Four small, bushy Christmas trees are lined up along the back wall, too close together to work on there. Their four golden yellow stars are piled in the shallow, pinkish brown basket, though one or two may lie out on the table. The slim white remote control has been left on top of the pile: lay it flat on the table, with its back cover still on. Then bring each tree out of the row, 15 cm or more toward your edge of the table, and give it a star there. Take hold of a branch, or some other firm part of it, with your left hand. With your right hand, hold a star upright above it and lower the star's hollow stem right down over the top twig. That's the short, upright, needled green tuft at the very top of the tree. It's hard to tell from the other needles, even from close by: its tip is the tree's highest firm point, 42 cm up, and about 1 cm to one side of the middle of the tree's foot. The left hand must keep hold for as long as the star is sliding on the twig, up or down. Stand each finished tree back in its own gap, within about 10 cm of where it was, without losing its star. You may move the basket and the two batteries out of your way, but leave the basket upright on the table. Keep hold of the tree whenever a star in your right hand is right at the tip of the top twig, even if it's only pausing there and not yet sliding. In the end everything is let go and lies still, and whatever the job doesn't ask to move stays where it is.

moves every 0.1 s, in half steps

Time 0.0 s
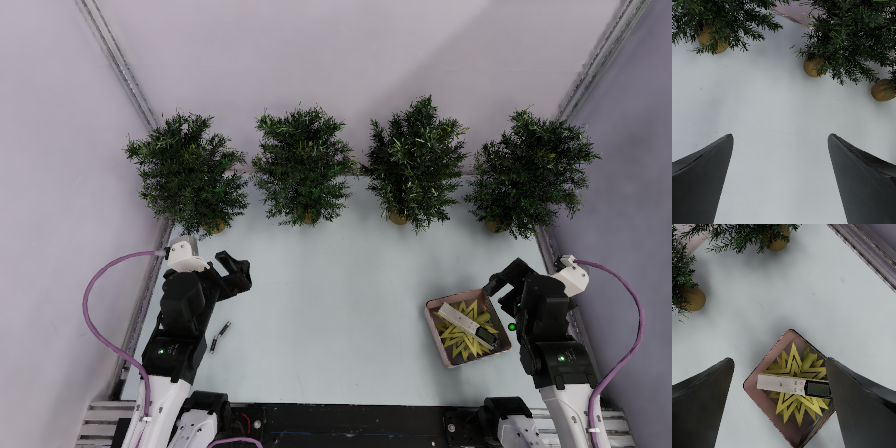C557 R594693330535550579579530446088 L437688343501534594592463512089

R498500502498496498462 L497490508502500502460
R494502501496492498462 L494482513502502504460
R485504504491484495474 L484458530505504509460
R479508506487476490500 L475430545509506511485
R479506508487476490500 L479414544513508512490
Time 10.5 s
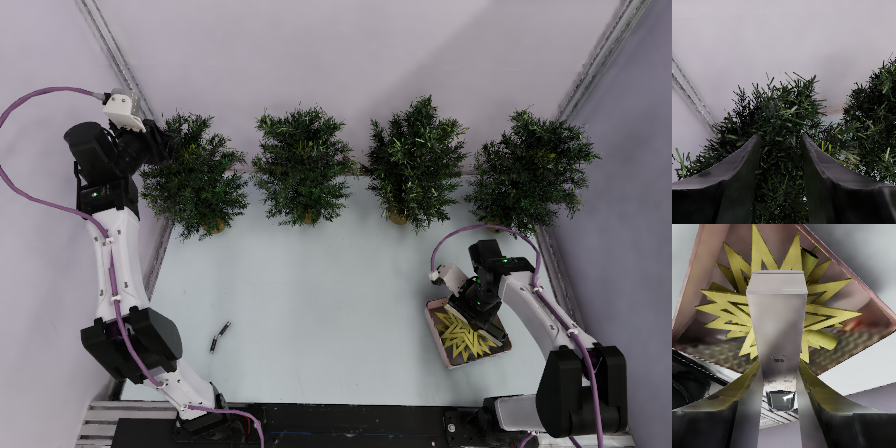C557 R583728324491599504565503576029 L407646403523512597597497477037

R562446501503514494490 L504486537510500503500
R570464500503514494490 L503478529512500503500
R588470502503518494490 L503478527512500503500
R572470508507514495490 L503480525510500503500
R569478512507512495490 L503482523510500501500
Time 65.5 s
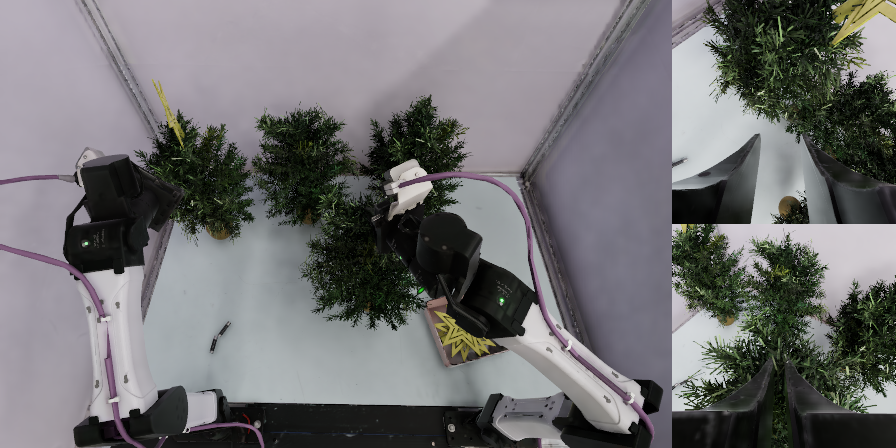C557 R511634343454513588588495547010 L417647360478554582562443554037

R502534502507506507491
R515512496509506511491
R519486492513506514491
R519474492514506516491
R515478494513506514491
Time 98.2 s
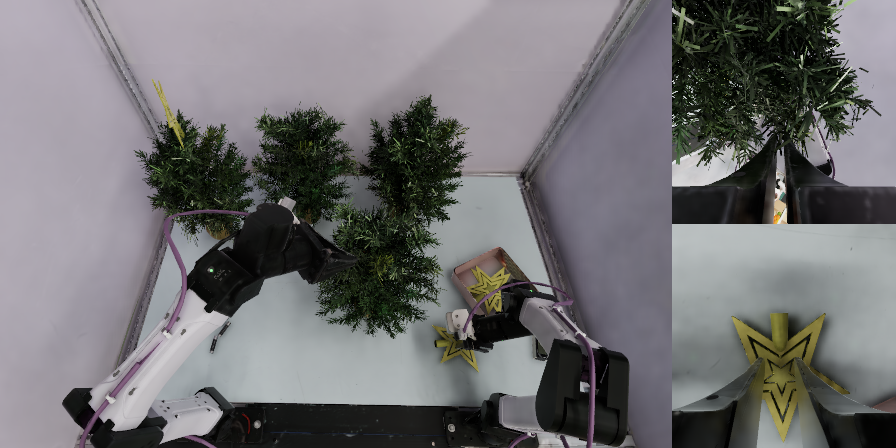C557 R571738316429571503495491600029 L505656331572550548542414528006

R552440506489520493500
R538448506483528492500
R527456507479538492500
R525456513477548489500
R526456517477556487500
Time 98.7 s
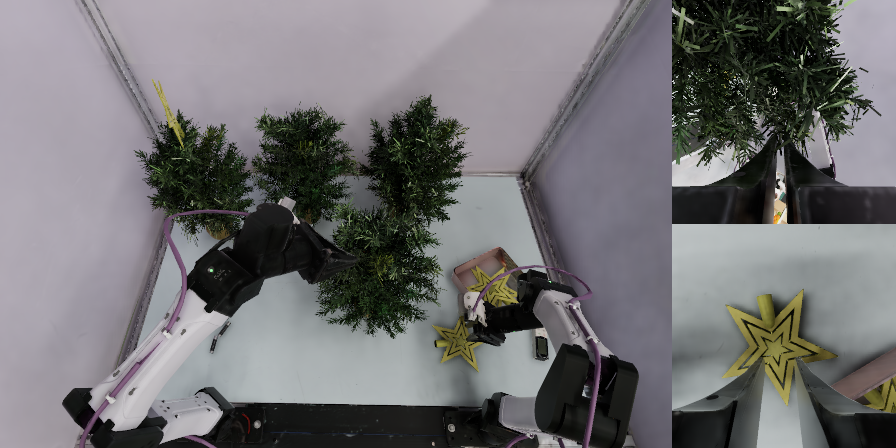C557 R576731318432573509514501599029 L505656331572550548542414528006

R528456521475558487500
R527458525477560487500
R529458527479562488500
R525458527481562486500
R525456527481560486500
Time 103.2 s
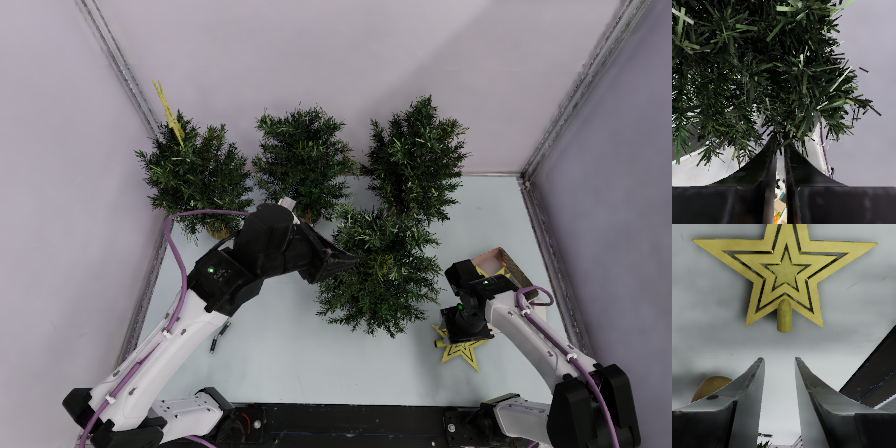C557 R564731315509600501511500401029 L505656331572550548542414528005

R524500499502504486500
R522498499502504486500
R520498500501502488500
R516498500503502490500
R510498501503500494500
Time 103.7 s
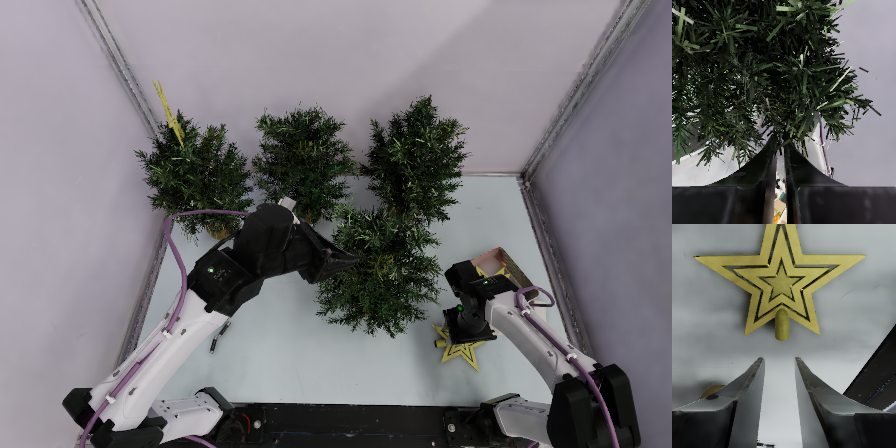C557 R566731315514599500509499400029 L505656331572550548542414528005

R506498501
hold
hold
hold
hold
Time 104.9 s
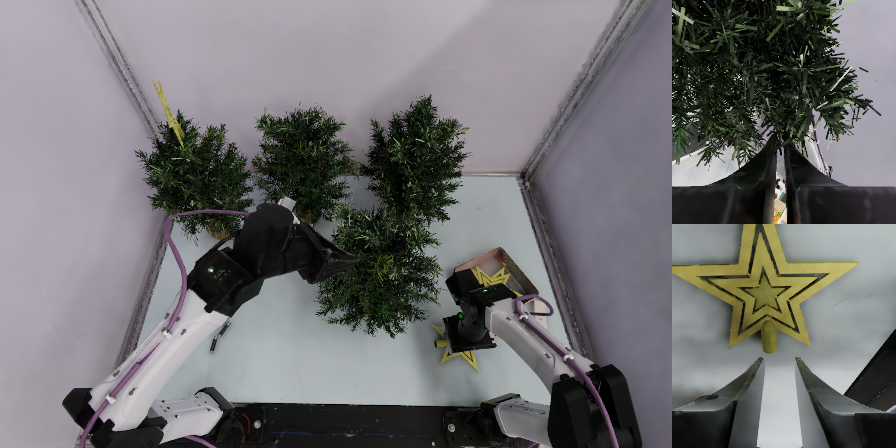C557 R567737311511599498508497400029 L505656331572550548542414528005

R471536521509498529500
R473528525511496527500
R477528524509496523500
R480526520506496519500
R482522518504496517500
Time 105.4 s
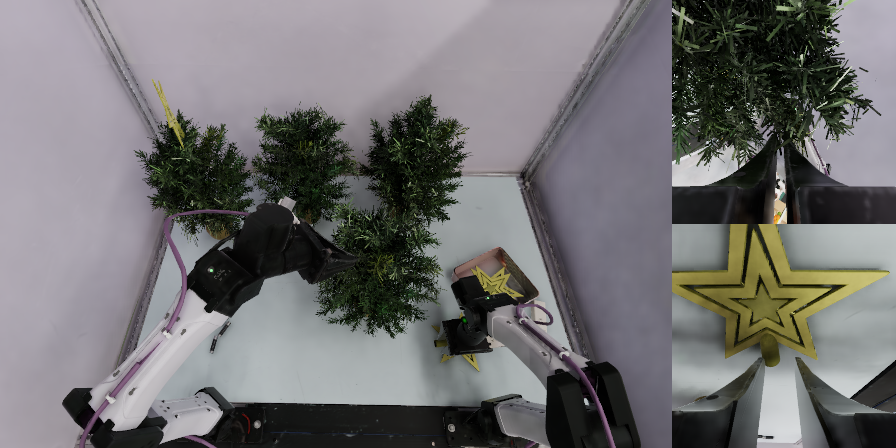C557 R565742312501600501508501400029 L505656331572550548542414528005

R484522514502496514500
R485526512502496514500
R485530510502496514500
R486532513503498510500
R487520509501498510500
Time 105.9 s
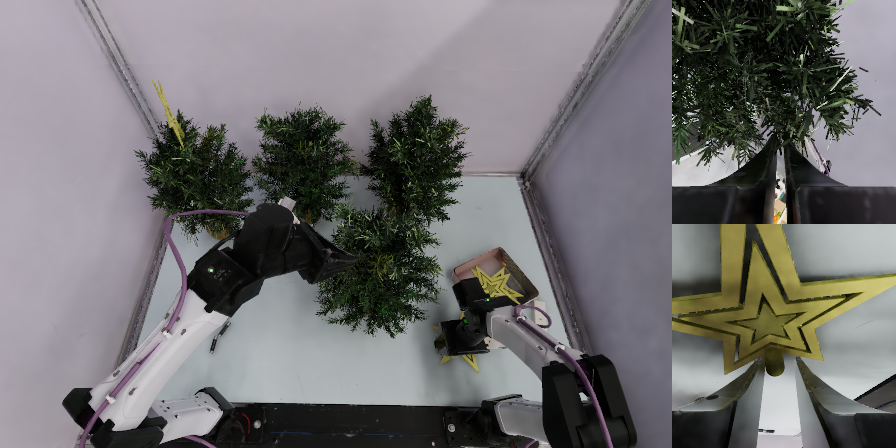C557 R564746313496600501508501400029 L505656331572550548542414528005

R491510511503498506500
R493508509502498504500
R493506507
R493506505
R495506506
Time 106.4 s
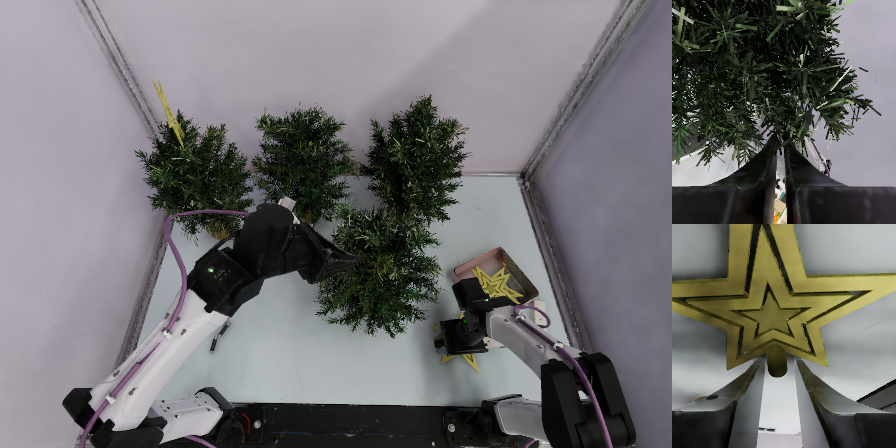C557 R563746314495600502508502400029 L505656331572550548542414528005

R495506506
R498504504
R498502502
R498502500498498502470
R498502500498498502470
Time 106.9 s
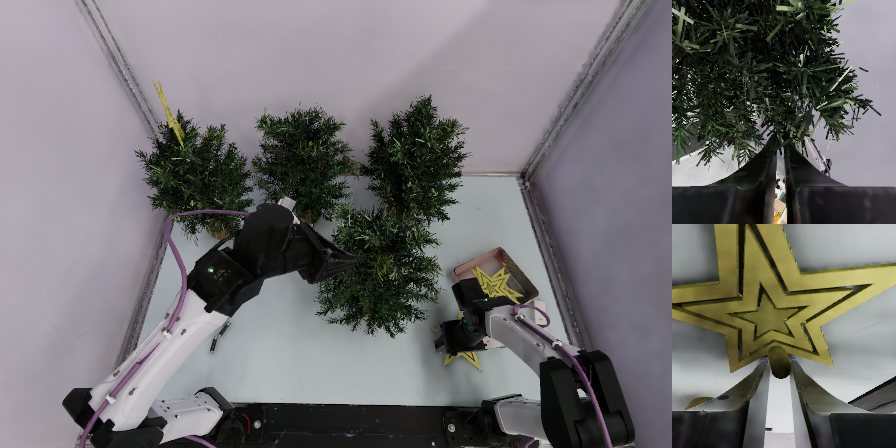C557 R563746313494600500509501400019 L505656331572550548542414528005

R497502508502500502481
R497502508502500502482
R497502508504500500482
R497502508504500500482
R497502508
R499502510
R499502510
R499502508
R499502510
R499502508
R499502508
R497502508
R497502508
R499502508
R499502510
R499502510
R497502508
R499492508
R499484510
R499458510
R499432510
R503400512510496499490
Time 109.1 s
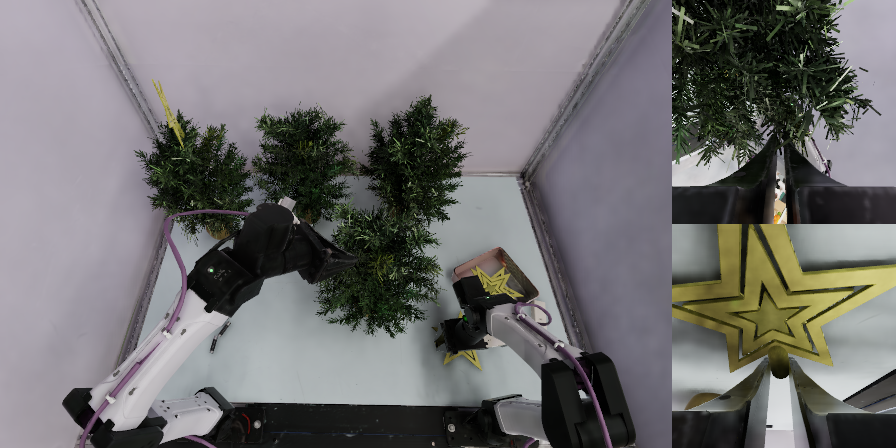C557 R563743314493600501510502400018 L505656331572550548542413528005

R507380509516492498490
R516378498523482495490
R525386489525476491490
R532394486532470486490
R534396488536466484490
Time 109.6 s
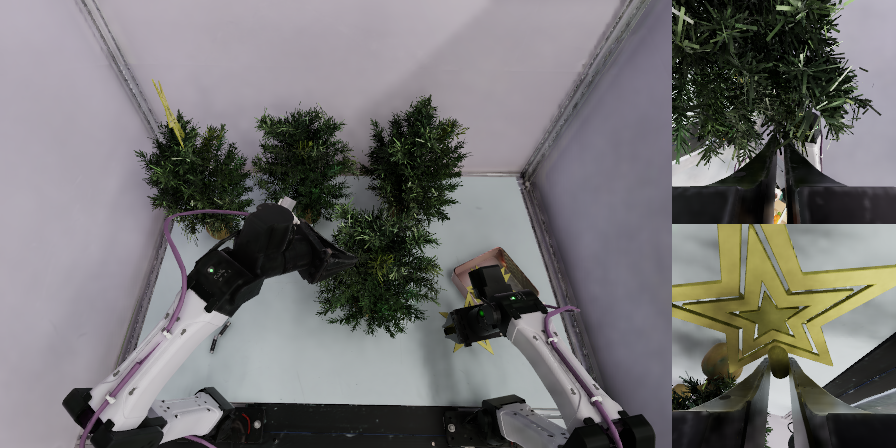C557 R565723316493598518521519404018 L505656331572550548542413528005

R531396493538464482490
R529396497540464480490
R524398501543462479490
R522398502545462479490
R518394504545464479490
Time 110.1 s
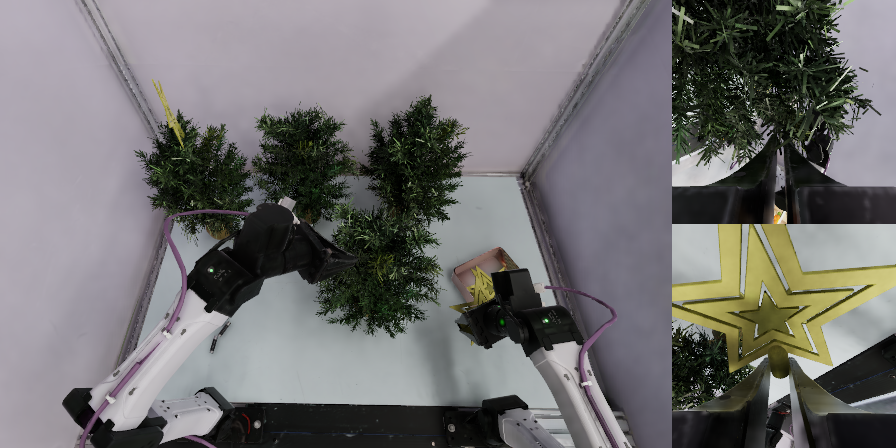C557 R568706315495591540543539418018 L505656331572550548542413528005

R513392508547464479490
R507388513547464479490
R502388514549464479490
R496382518549464479490
R490380519551462480490
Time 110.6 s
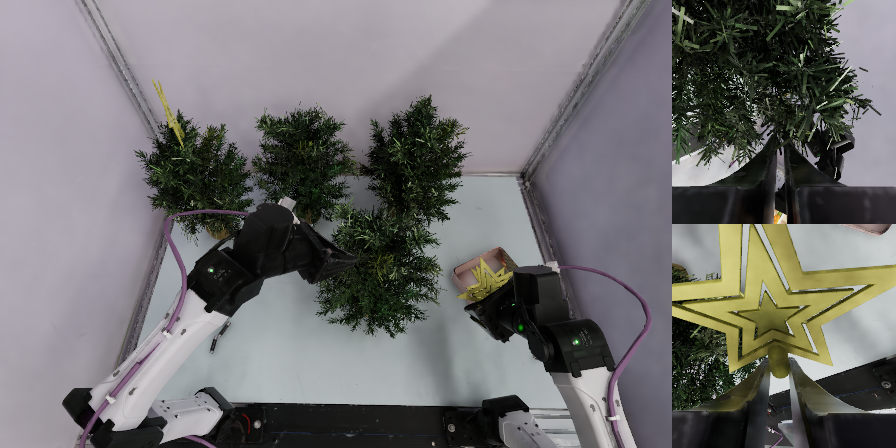C557 R568689317492580560562551440018 L505656331572550548542413528005

R483376524553460480490
R478374530554462482490
R470370535556460482490
R463364538560460485490
R457364541560460485490
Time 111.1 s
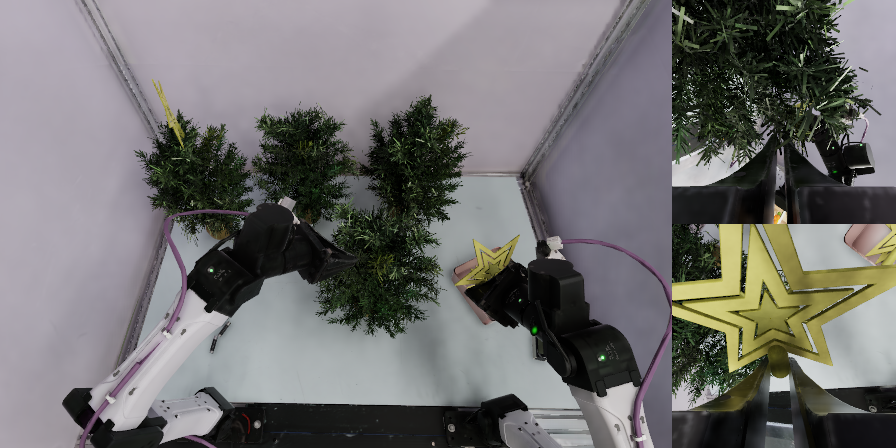C557 R563672321483564575578555471018 L505656331572550548542413528005

R455368545560462487490
R446370546560462487490
R442370546562462487490
R435370543564462487490
R433368543564464489490
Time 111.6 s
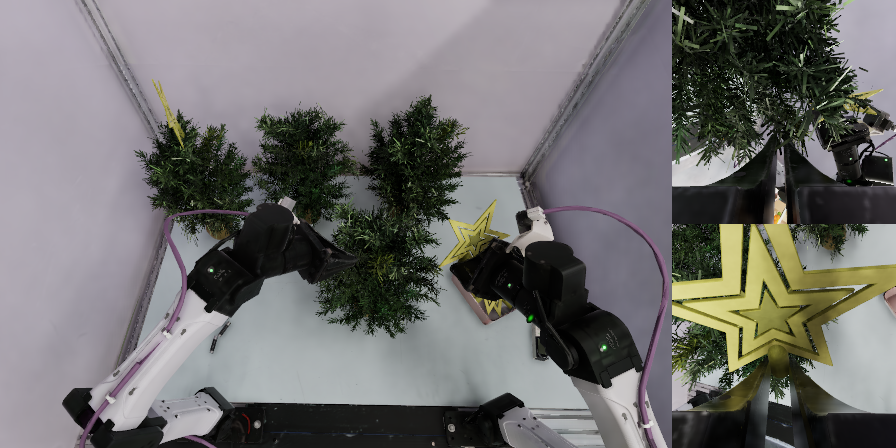C557 R553658328468548582587550505018 L505656331572550548542413528005

R429370542566464489490
R427368542567466492490
R425374538567468492490
R423376536565468493490
R443386524557476498490
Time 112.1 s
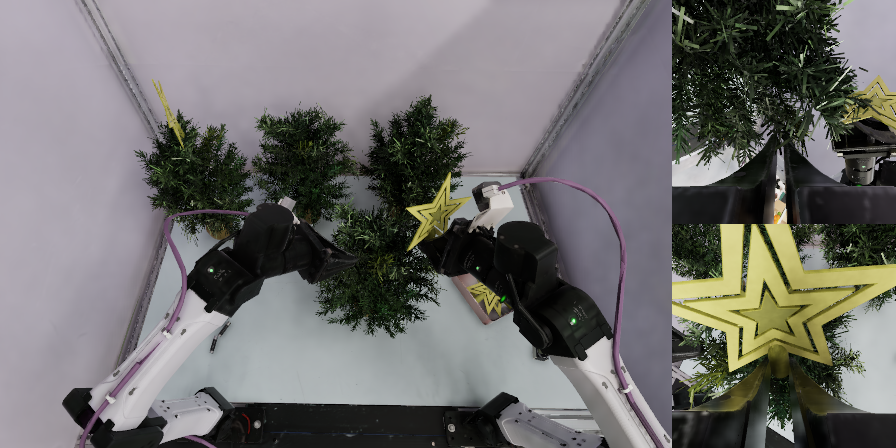C557 R538649336453533582586536535018 L505656331572550548542413528005

R443384522558478501490
R442388516556478502490
R440392511552478502490
R444400512550480504490
R455406509546482505490
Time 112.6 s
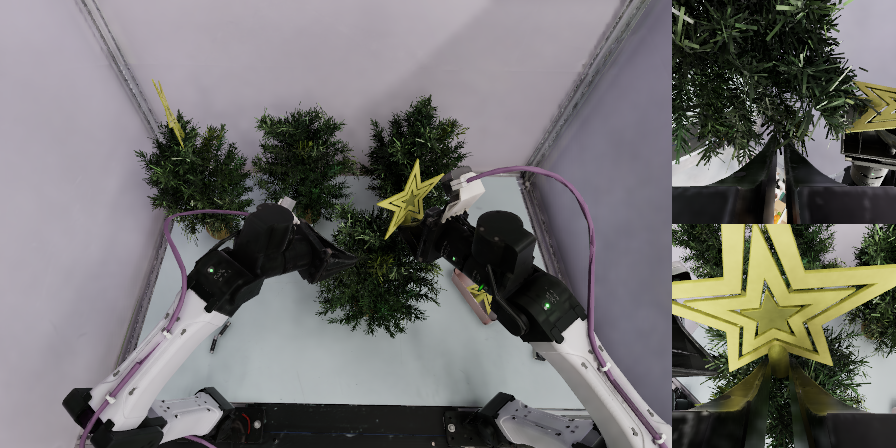C557 R527643341444522580583522552018 L505656331572550548542413528005

R461412504543484507490
R466418500540486507490
R472424495533488510490
R475432491529488511490
R471436491527488513490
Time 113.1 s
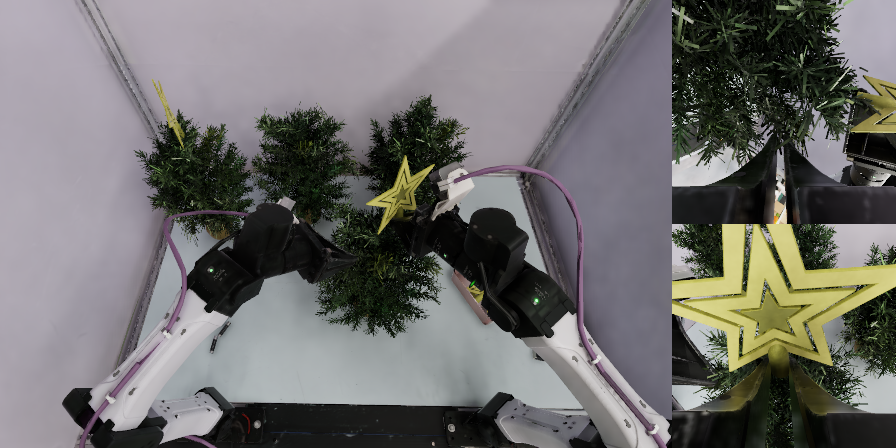C557 R524641343442517580582513556018 L505656331571550549541414528005

R467442490526486515490
R467444490524486515490
R467450488522486517490 L500502496
R470456484520486516490 L503502494
R472456483518486516490 L503502494
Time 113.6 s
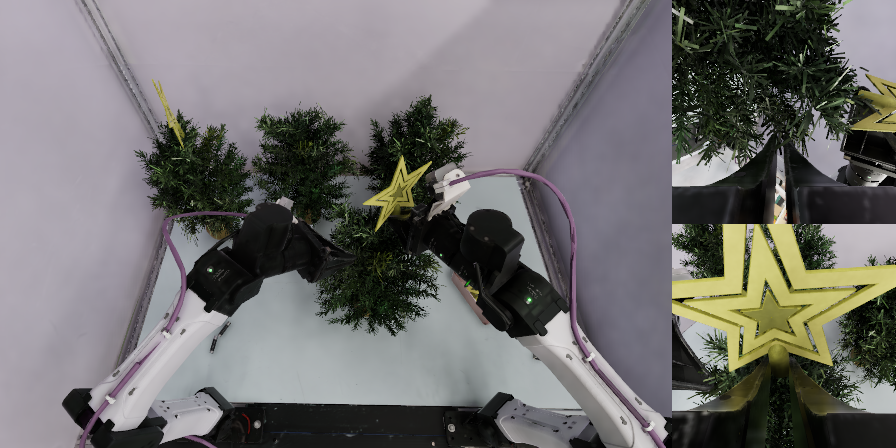C557 R523642345442514580581510557018 L504656332571550550541414530005

R474454479516486516490 L503502492502506502496
R477450475515486514490 L503502492502506502496
R477450475515486514490 L503502492502506502496
R477450473513486514490 L503502492502506502496
R477450475512486515490 L503502492502506502496
R479450475512486515490 L505502493502506502496
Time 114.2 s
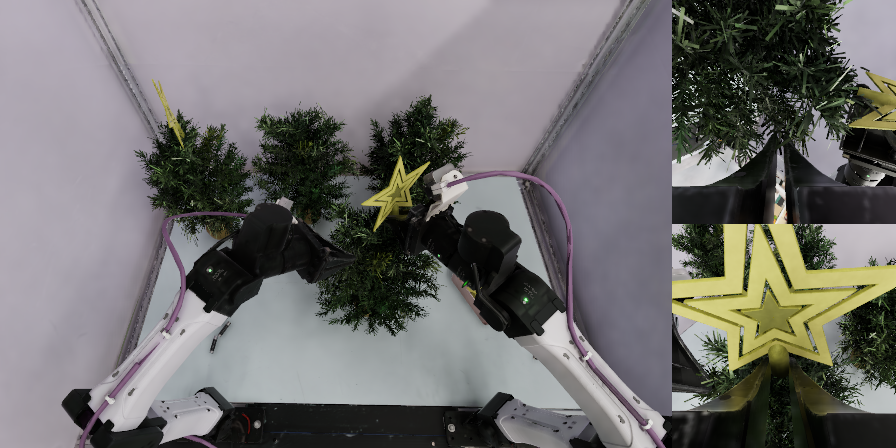C557 R523642345442513580581509558018 L504656331571551549541414530005

R480452478512486515490 L505502494502506500496
R482452478513488514490 L506500497502506500496
R484454480513488514490 L506500497502506500496
R486456482513490514490 L508500499504506500496
R488460485511490513490 L508494499504504498496
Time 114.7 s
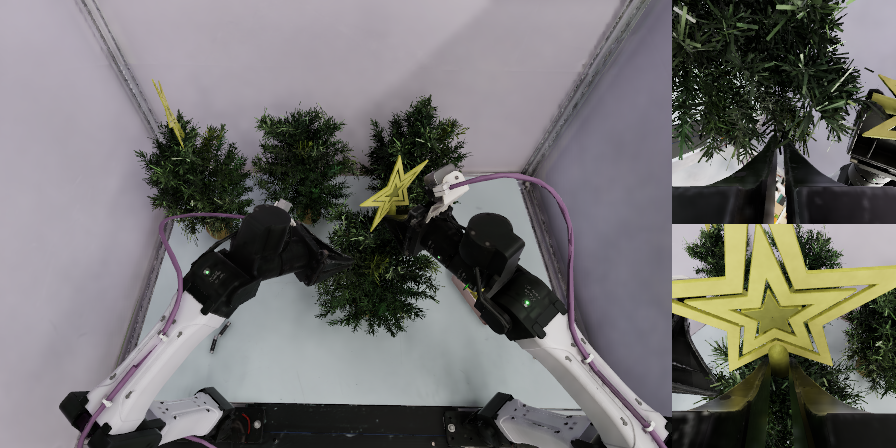C557 R519636341435505576576510564018 L503657330570552549542415530005

R493476491505494509490 L510490501506504497496
R522518521494512495490 L508492501504504496496
R530544540487522486490 L508492501504504496496
R529550542486524484490 L508492501504504496496
R524550535486522484490 L508494501504504498496
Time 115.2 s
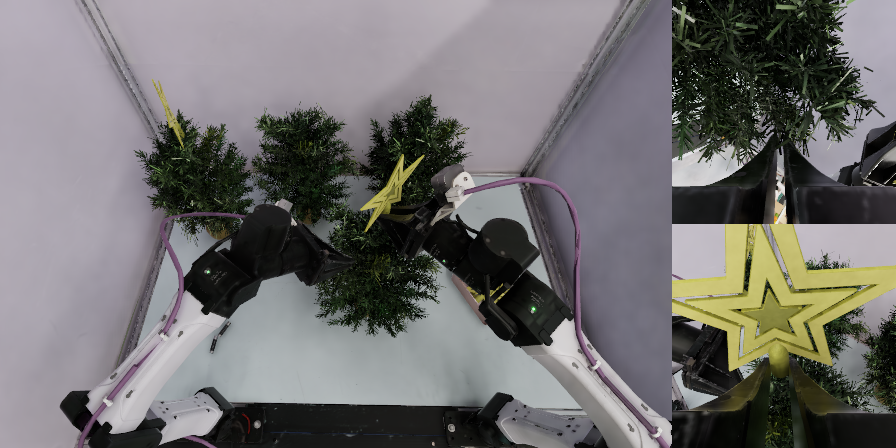C557 R517631339431497572571512569018 L503656330571552548542414530005

R519544526487516486490 L508494503
R518530516491512489490 L508494503
R515516508495508493490 L506492501504502498496
R508506501498504496490 L506492501506502497496
L506492501504502498496
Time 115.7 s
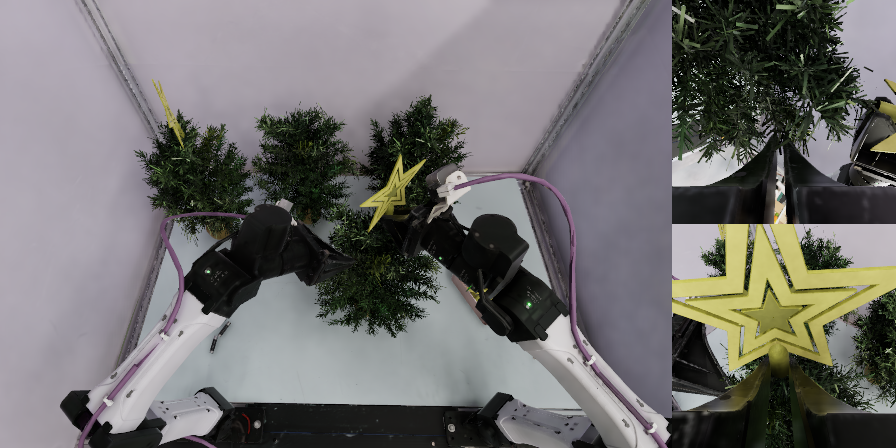C557 R519637342436505576576512563018 L503656330571552548542414530005

R500494498 L506494503
R498490496 L507498505
R498490496 L506494501
R496490496 L504492500
R498494498 L504492500
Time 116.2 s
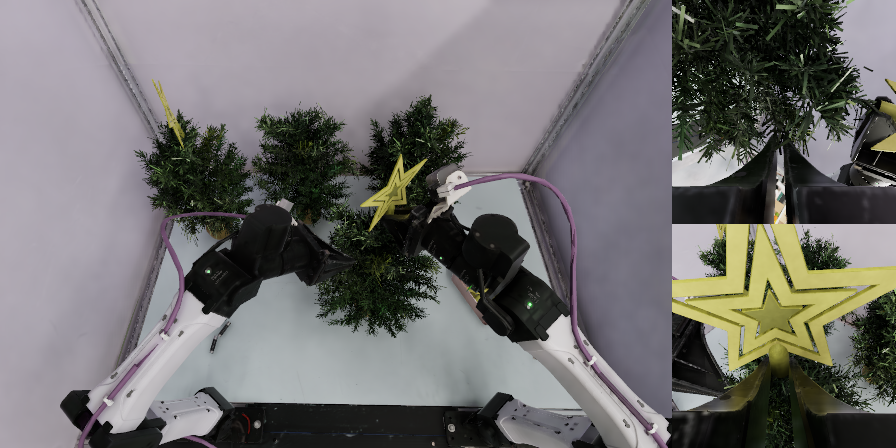C557 R519636342436505577577511563018 L504656330571552548542414530005

R498494498 L506494503
R498496498 L506494503
R498496498 L506494503
R498496498 L504492500
R500496500 L504492500
L504492500
L504494502
L504494502
L504494502
L504494502
L504494502
L504494500
L504494500
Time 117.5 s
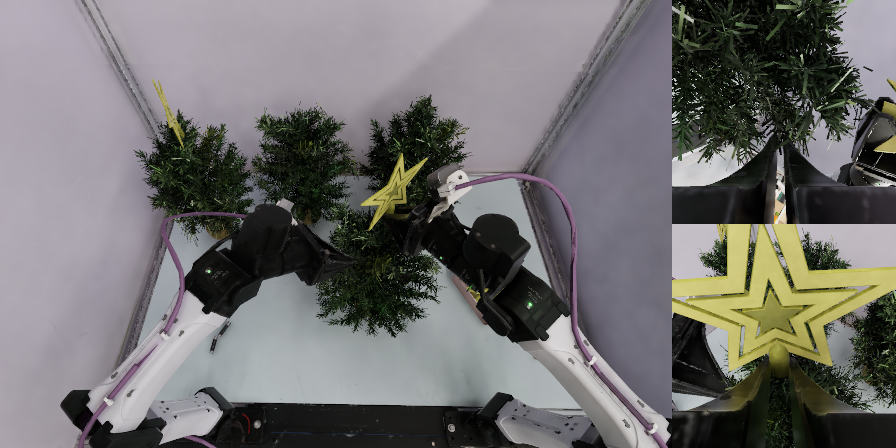C557 R519636342436504577577511563018 L504656330571551548542414530005

L504494502
L504496502
R498504498 L504496502
R498508498500500498490 L504494502
R494516497503500494490 L504494502
R493524495503500490490 L504494502
R491534493503500490490 L504494500
R491544495501500488490 L504494500
R496550500499502492490 L504494500
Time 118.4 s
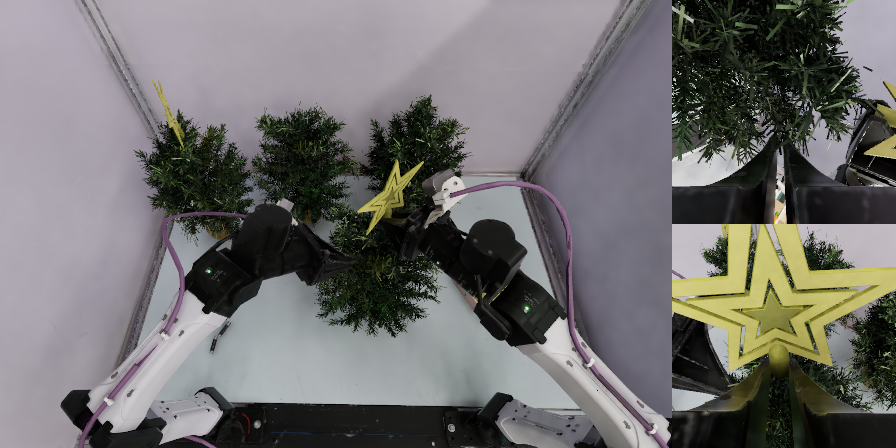C557 R518637341435504576576507565018 L504656330571551548542414529005

R498550502499502494490 L504494502
R498550502 L504496502
R498544500 L504496502
R498538500 L504494502
R498534500 L504496502
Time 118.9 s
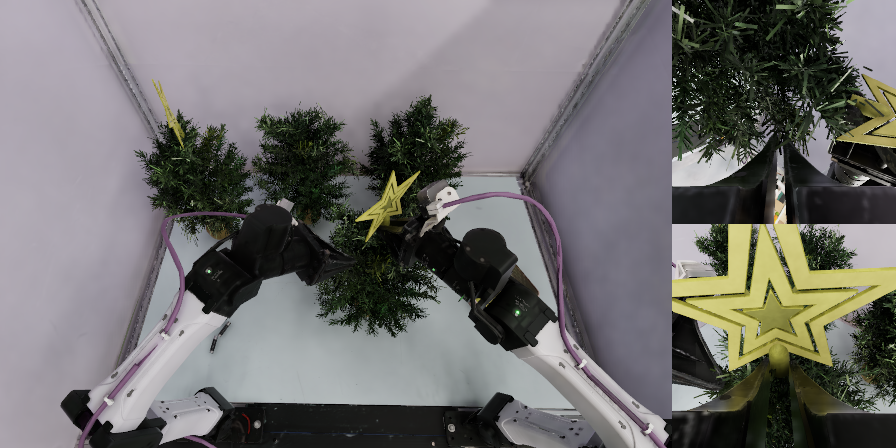C557 R518643341435505576576507564018 L504656330571551548542414529005

R498530498 L504494502
R498532498 L504494502
R498534500 L504494502
R498536500 L504494502
R496530500 L504494500
